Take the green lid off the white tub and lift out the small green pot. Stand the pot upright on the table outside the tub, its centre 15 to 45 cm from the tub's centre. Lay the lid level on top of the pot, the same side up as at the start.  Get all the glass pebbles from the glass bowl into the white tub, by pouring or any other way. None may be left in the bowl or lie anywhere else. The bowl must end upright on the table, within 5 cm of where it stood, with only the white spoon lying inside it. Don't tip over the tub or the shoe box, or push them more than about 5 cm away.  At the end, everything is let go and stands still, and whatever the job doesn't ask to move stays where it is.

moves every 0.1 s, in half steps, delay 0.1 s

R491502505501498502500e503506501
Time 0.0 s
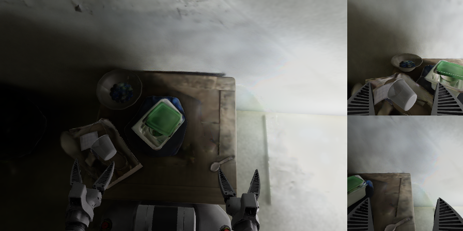C565 R555780323502538592600504496119e529729164 L429781331506537593600500494119e416726169

R464508518505492507500e514522508
R425516534507482514500e527544515
R390516550513472517500e542566527
R362514560516464520500e554584542
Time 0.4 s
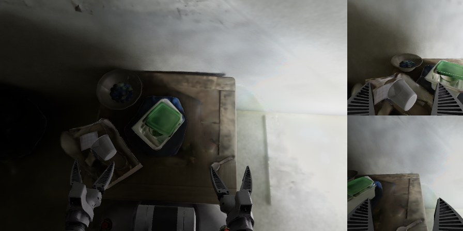C565 R545783327492535593599510505119e532734167 L429781331506537593600500494119e416726169

R347514564516458520500e567596558
R340514564517454517500e576604576
R345516558518450513500e583602595
R362520554515448507500e589594612
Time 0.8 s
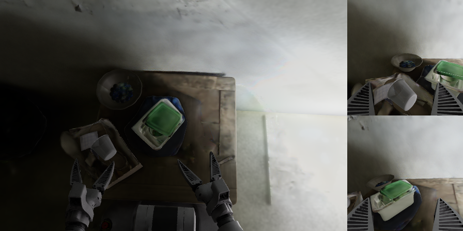C565 R513788338460523589591522536119e545752179 L429781331506537593600500494119e416726169

R390526554515450501500e592582626
R423532557513456495500e594564636
R461536562511462489500e591544639
R496534568511466485500e586526639
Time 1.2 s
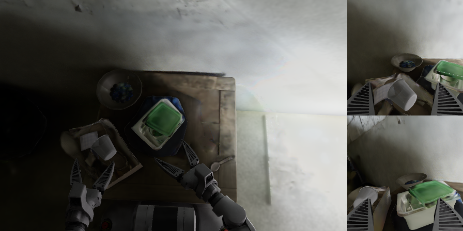C565 R492795348432516572573520565119e563767203 L429781331506537593600500494119e416726169

R529530577511474483500e579510631
R554520582508482482500e572494618
R566510580508486482500e562486603
R567500571507490485500e550482582
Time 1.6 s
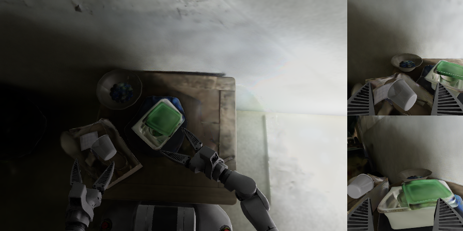C565 R497802361422521560562509578119e578769226 L429781331506537593600500494119e416726169

R558494557507496489500e535482559
R537494537504498492500e522488535
R514496514e509494514
R503498503
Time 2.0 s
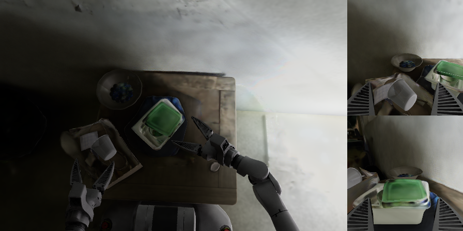C565 R507802371422524558560502580119e584766237 L429781331506537593600500494119e416726169

hold
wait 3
R488506509
R477510519
R475510524
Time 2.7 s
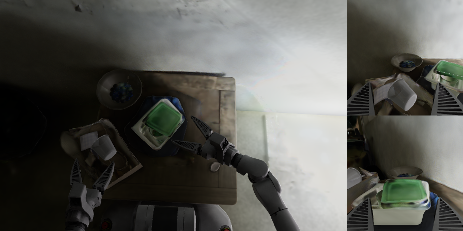C565 R505802371422525557559503580119e584766239 L429781331506537593600500494119e416726169

R479506525
R483506523
R487506518
R490506514
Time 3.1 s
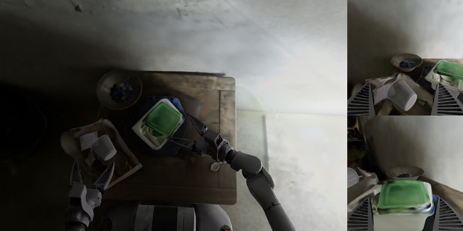C565 R501804375421524557559503580119e580768243 L429781331506537593600500494119e416726169

R493508511
R493508511
R493506509
R493504509
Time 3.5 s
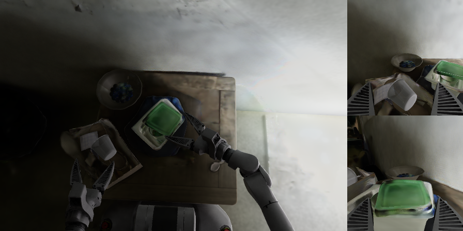C565 R499805377422524557559503580119e579769244 L429781331506537593600500494119e416726169

R495506508
R496506508
R498502505
hold
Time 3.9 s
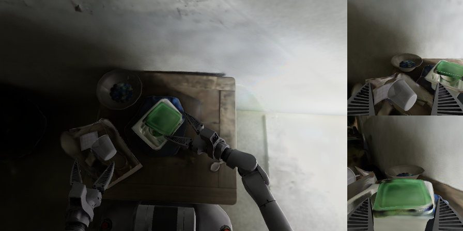C565 R498807378422525557559503580119e577770245 L429781331506537593600500494119e416726169

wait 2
R501498502502500499495 L506502504500504500495
R501498502502500499495 L512504508499510503495
R501498502502500499491 L521510516498518505491
R500500500500500500491 L529512521500524504491
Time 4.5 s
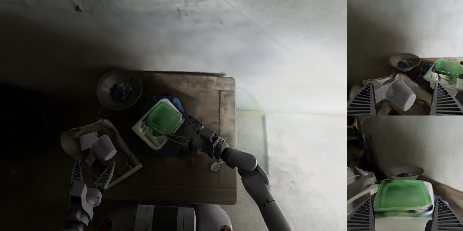C565 R498806378422525557560502580112e577770246 L430781332509538592599502489112e413728171

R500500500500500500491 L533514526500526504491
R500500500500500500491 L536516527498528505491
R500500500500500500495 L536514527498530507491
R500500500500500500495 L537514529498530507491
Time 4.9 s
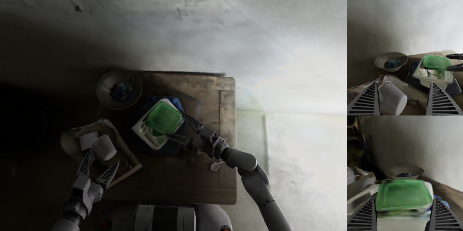C565 R498806378422525557560502580105e577769246 L436785337525540588595505471096e404735178

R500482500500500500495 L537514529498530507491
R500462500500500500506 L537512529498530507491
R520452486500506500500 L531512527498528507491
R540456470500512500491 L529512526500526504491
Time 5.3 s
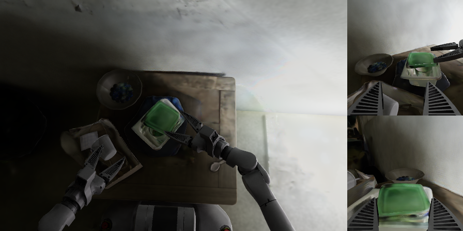C565 R498800378422524558560501580099e579769244 L443788342541543581587509451081e393742189

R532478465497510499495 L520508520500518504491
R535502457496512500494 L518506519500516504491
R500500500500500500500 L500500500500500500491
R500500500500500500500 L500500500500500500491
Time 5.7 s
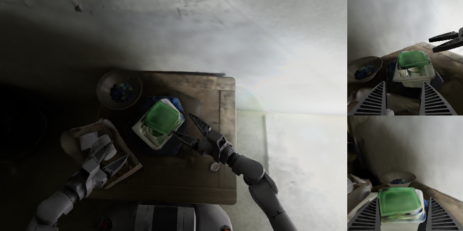C565 R505796374427524564566501575090e584766235 L447790345549544575580511441066e386745199

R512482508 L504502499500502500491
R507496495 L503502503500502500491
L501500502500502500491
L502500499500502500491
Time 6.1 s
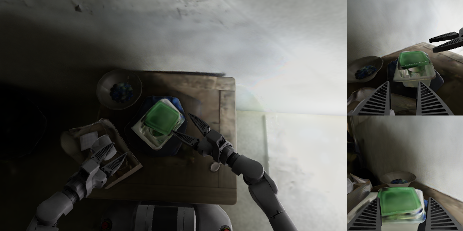C565 R505795374427524564566501575088e584766235 L447790345549544575580511441050e386745198

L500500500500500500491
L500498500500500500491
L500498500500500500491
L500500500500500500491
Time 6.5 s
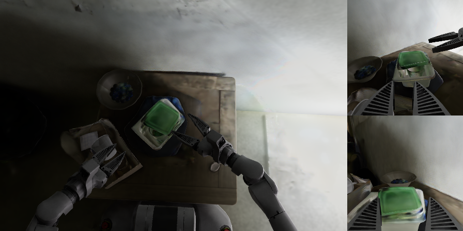C565 R505795374427524564566501575088e584766235 L448790345550544575579511440035e386745199

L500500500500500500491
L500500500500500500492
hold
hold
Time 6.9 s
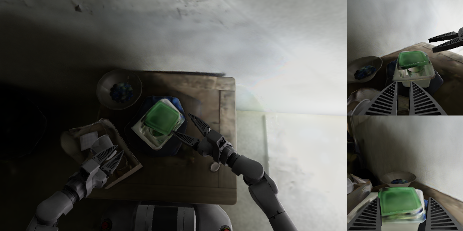C565 R505795374427524564567501575088e584766235 L447790345550544575579511440022e386745199

hold
hold
R503508501500494500533
R503516501498488501533
R501518502498486501517
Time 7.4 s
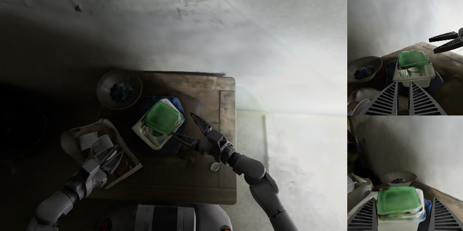C565 R506796374426524562565501576110e584766237 L448790345550544575579511440021e386745199

R501514504500486500500
R501512504500488500500
R500510504500490500500
R498510501500492500500
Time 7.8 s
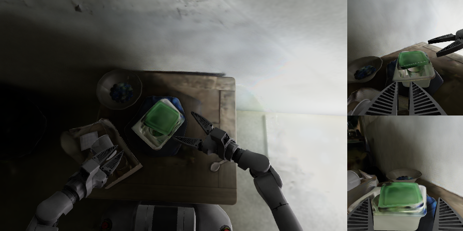C565 R506799374420524556558502582119e584766242 L448790345550544575579511440021e386745199

R498510501500492500500
R498512501500490500500
R498510501500492500500
R496504501
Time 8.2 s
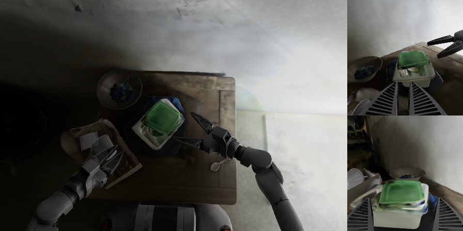C565 R507801375417524551553503585119e583766246 L448790345550544575579511440021e386745199

R496502500
R495504498
R497504497
R496504495
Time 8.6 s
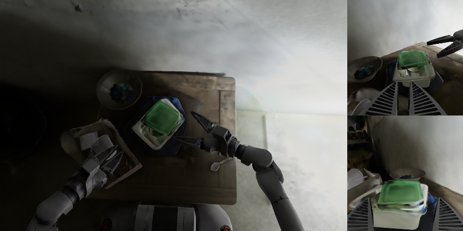C565 R507801375417524551553503585119e583766247 L447790345550544575579511440021e386745199

R497502499
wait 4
R487506505500504500500
R474512512
R466514513500504500500
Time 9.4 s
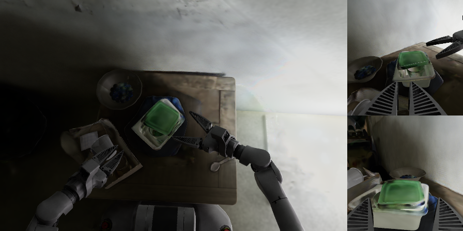C565 R505802375417524551553502585119e582767247 L447790345550544575579511440021e386745199

R474514516500506500500
R478512515
R483510511497504499500
R490508512
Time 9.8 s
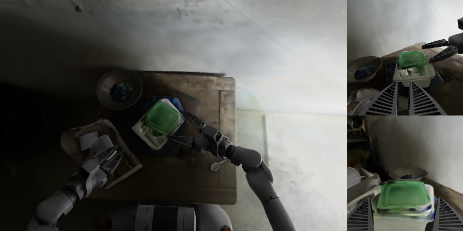C565 R499804378419524553555502583119e578769248 L447790345550544575579511440021e386745199

R490508508
R493508509
R495510508
R496508508
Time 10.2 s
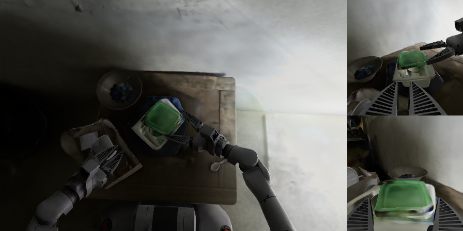C565 R497806379419524553555503583119e577769249 L447790345550544575579511440021e386745199

R496508508
R495506508
R498502507
R502498506
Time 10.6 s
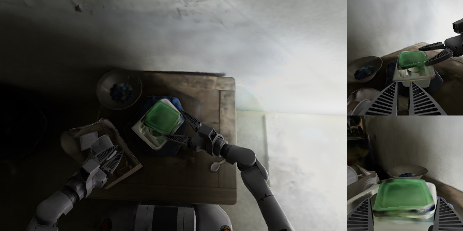C565 R495807380419525553556503583119e576770250 L447790345550544575579511440021e386745199

R501500504
hold
R501500502500502500495
R501500502500502500495
R500500500500500500491
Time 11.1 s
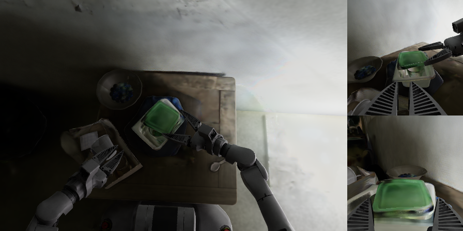C565 R496807380419524554556503583116e575770250 L447790345550544575579511440021e386745199

R502502499500500500491
R502502499500500500491
R500500500500500500491
R500500500500500500495
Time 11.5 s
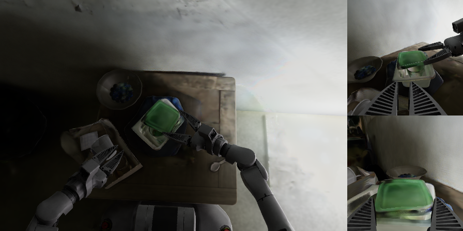C565 R496807380419524554556503583109e575770250 L447790345550544575579511440021e386745199

R500500500500500500495
R500500500500500500495
R500500500500500500506
hold
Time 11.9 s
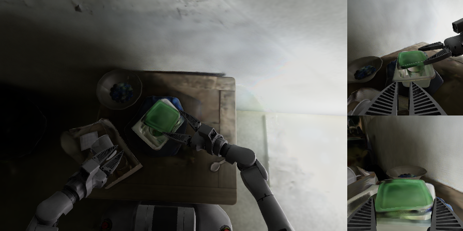C565 R496807380419524554556503583108e575770250 L447790345550544575579511440021e386745199

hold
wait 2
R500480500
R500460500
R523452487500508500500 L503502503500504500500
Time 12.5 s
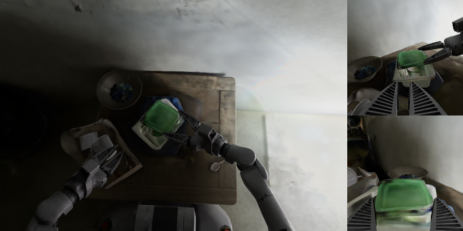C565 R495804380419524553556502583107e577769249 L447790345550544575579511440021e385745199

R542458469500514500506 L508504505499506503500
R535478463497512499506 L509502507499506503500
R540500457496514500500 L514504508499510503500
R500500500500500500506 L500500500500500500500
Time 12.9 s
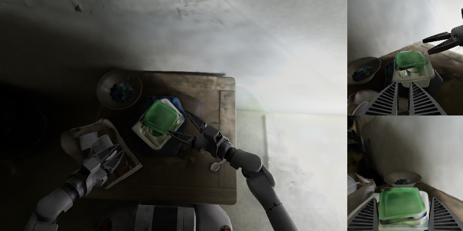C565 R502796376424524561563502578099e582767241 L449790346552545573577512437021e384746201

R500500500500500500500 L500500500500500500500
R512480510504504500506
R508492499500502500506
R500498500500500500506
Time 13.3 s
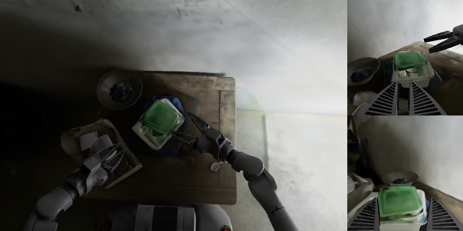C565 R504796375425524562564501577093e583766239 L449790346552545572577512437021e383746203

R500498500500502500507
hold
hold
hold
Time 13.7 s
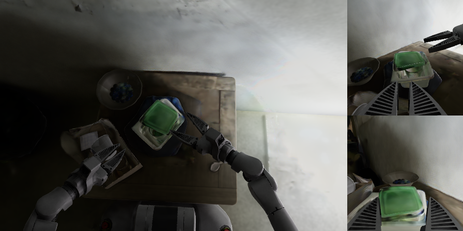C565 R503795375425524562564501577089e584766238 L449790346552546572576512437021e383746203

hold
hold
hold
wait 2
R502508499499494503532
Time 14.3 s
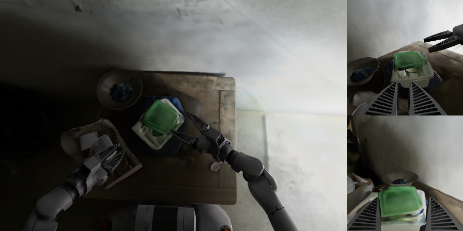C565 R503795375425524562564501577089e584766239 L449790346552546572576512437021e383746203

R504516500498488501532
R505514502500486500517
R503508503503488501500
R501508504503490501500
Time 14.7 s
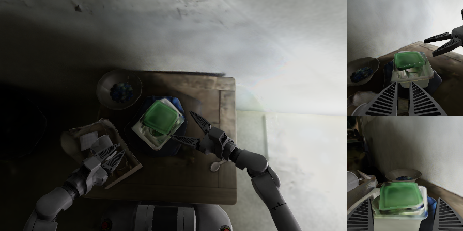C565 R505799375421525556559503581119e584766242 L449790346552546572576512437021e383746203

R499506503502492499500
R498506501502492499500
R497508499500490500500
R500508500500492500500
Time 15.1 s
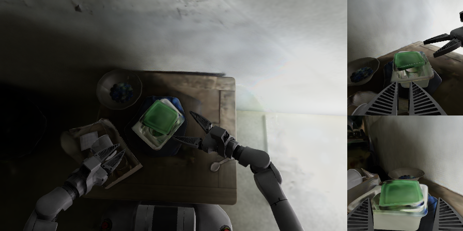C565 R506801375418524552554503584119e583766246 L449790346552546572576512437021e383746203

R501504502502494499500
R496502500
R496500500
R495500498
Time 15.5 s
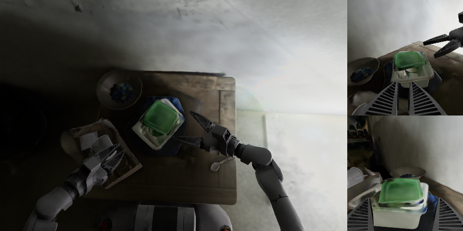C565 R506802376417524550552503585119e582766248 L449790346552546572576512437021e383746203

R494500496
R494500496
R497500497
hold
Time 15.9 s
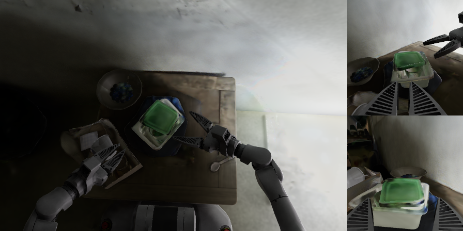C565 R506802375417524549551503586119e582766249 L449790346552546572576512437021e383746203

hold
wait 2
R484504508
R470510516
R462512523
